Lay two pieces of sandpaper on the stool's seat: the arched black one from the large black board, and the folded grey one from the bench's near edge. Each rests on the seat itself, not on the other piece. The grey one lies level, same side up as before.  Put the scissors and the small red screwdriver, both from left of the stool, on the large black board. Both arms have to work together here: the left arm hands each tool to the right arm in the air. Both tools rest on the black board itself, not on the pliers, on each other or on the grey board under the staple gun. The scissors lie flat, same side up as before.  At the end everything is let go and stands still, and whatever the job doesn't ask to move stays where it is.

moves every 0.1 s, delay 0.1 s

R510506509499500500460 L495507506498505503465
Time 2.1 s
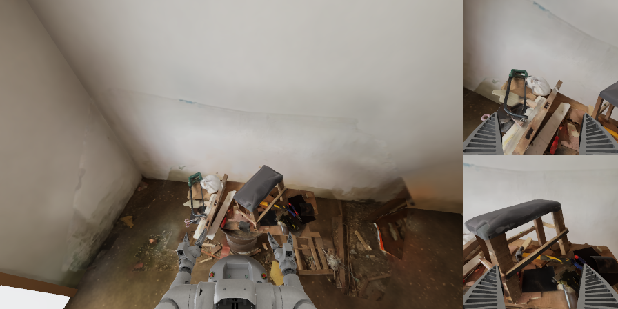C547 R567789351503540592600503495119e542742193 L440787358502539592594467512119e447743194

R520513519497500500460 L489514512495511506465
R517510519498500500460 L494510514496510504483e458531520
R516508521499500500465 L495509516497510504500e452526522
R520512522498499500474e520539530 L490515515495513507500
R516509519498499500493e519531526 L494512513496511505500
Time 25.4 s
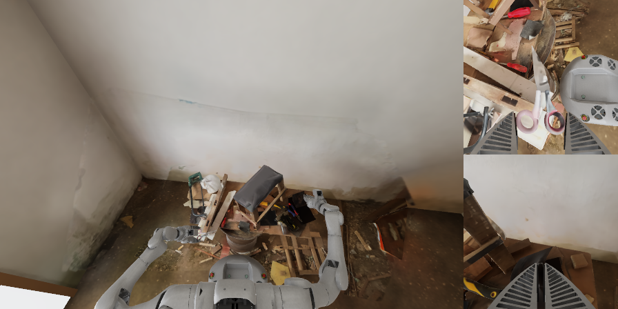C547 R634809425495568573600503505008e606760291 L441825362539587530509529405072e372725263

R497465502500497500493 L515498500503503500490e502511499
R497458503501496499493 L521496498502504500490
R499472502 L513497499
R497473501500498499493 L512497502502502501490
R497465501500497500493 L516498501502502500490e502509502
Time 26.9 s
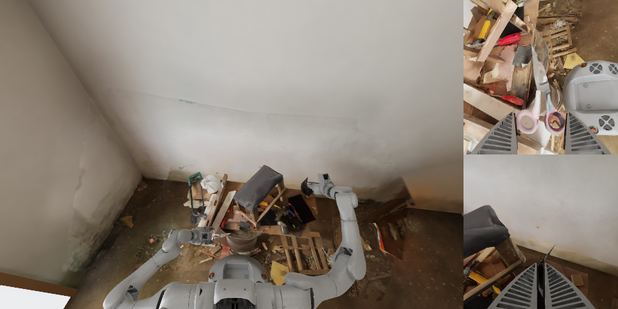C547 R628768425486571570598501518008e617736300 L465824360543585532498536407072e374733270

R491473505502499500493 L511496505502501501490
R480475505500498500493 L516498504502502501490
R473471506500497499493e499483514 L520495507503503500490
R484476506e501486507 L511495507503501500490e504509506
R484481506 L512496507503501500490e504510506
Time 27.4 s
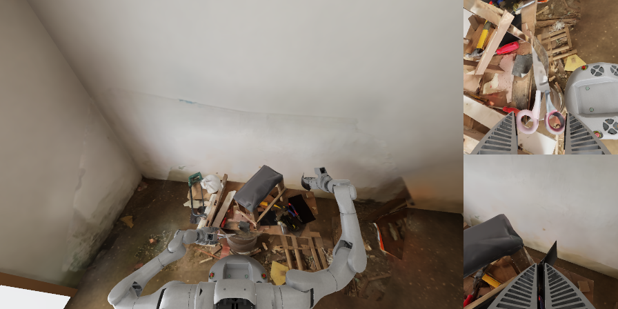C547 R620757427484571569598501522008e618729305 L472824360543584533494539408072e376736275

R473486506 L517499502502502500490
R466484508 L521497504502503500490
R485484506 L512496505
R484486507 L512495506502502500490
R471495507 L517499504502502500490
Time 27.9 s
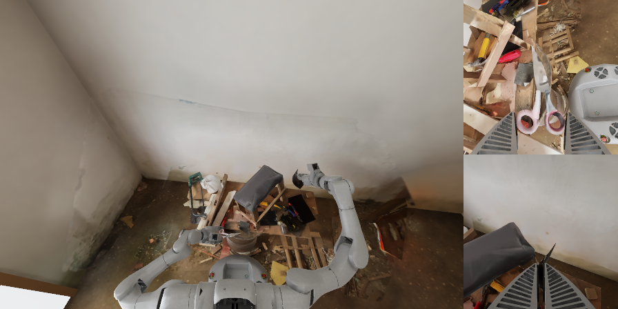C547 R609752430484571569598501522008e618724307 L479823361544583534492541409072e378740278

R465494508 L521498504503503500490
R479494506 L513496505503502500490
R478495506 L513496504502502500490
R469498507e493499510 L517499503502502500490
R461498508 L521497504503503500490
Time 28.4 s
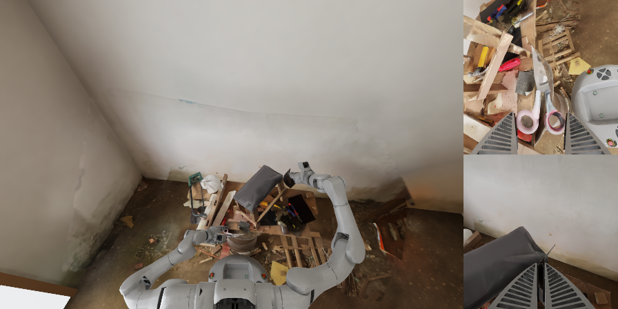C547 R595752433485571569598501521007e616723311 L487824361545582534488544411072e381745283

R477493508 L513497504
R475496507 L513497504502502500490
R469497507e494496509 L517499503502502500490
R461498508e493495510 L520498504502503500490
R479490508 L512498504
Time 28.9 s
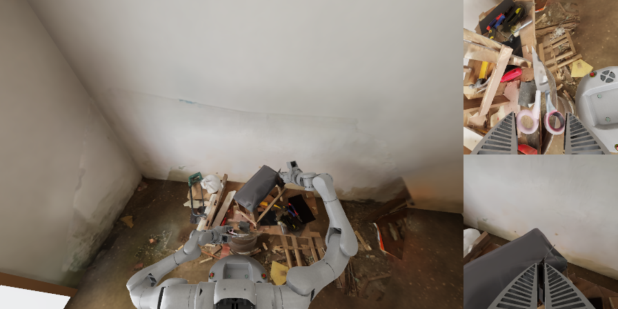C547 R581753436484572568598501522007e612724317 L495824361547581535484547413072e384749287

R477491508 L512498504502502500490
R468497508 L517500503502502501490
R460497509e491493511 L521499503502503501490e511507518
R475496506e500489504 L513497505e506501513
R478487509 L511496508502501500490
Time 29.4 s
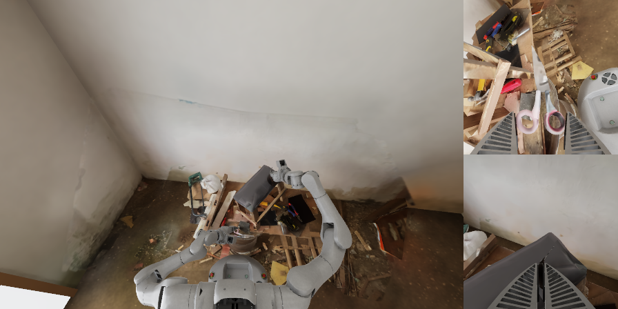C547 R567754439485572568598500522007e607723321 L504824361548581534480548415072e389753293

R471492509 L516499505502502500490
R463496508 L519499504502503500490
R475496506e495491507 L513498504
R479496505e499488504 L511498503502501500490
R482489507 L510500502502502500490
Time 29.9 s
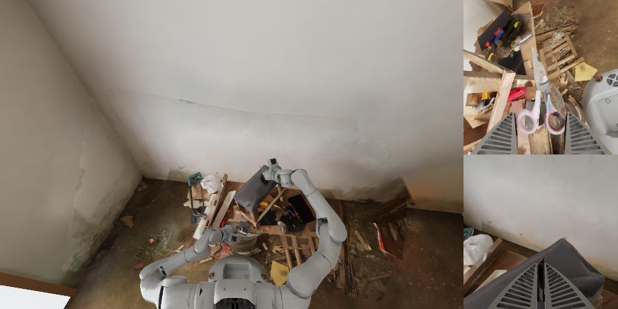C547 R554753442485572568598500522007e603720326 L511823363549579536477551417072e393755298

R482491506 L510500501e504498510
R484497504 L509499502e503497511
R487498503 L506498504501501500490
R489498502e501490501 L505498503
R491498502e503489500 L505499501
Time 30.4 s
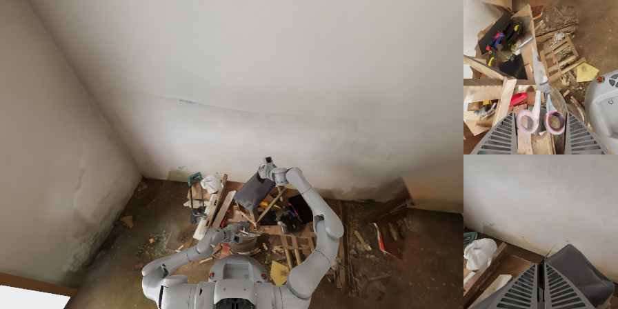C547 R547753444485571569598500522007e601718329 L514823363550579536476552418072e395756301

R494489504 L505500500501501500490
R493494502 L504500501
R492498501 L504500501
R492498502 L504500502
R494498502e502492500 L502500501e501496507
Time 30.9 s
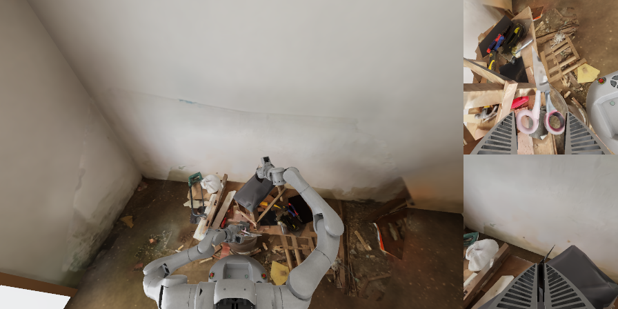C547 R544751445485571569598500522007e601716329 L516823363551578536475553419072e396756302

R497498501e503492499 Le499495506
R499491502 L499498503
R498495501
R498496500
R498496500
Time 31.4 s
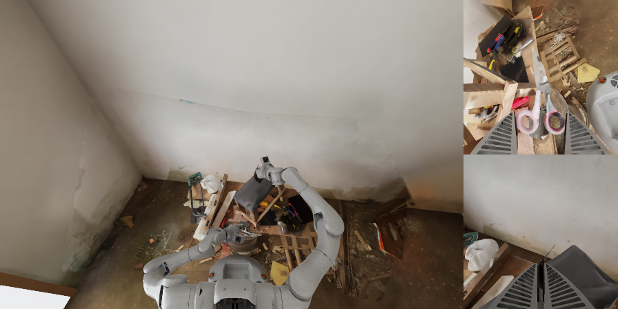C547 R543752445485571569598500521007e601714329 L517823363550579536475553419072e397755303

R498498500
R499498500
R499499500
hold
hold
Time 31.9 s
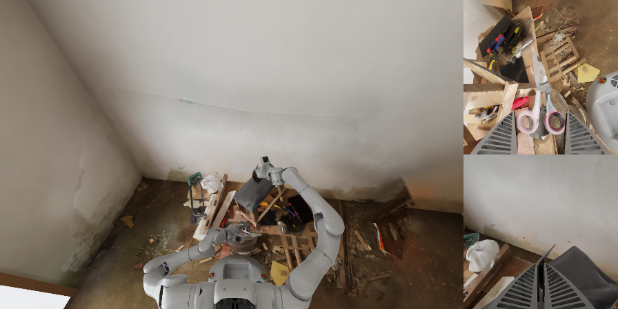C547 R543751445485571569598500522007e601714329 L517823363550579536475553419072e397755304

hold
hold
hold
hold
hold
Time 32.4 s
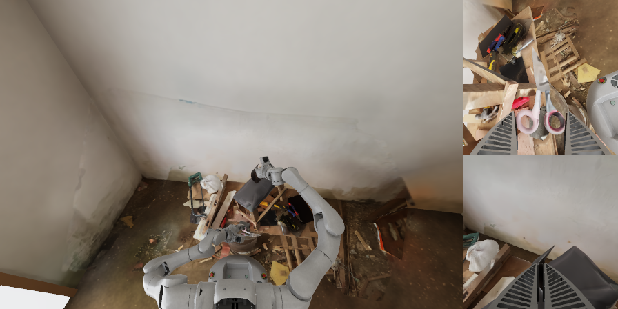C547 R543751445485570569598500522007e601714329 L517823363550579536475553419072e397755304

hold
hold
hold
hold
hold
